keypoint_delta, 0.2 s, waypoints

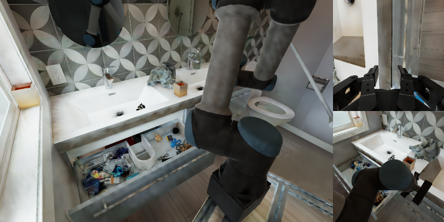R 276 470 932, -28 85 45, 45 53 -72, 35. Camera 522, 0 55 83, 100 0 0

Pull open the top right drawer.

R548562487492477513476475539
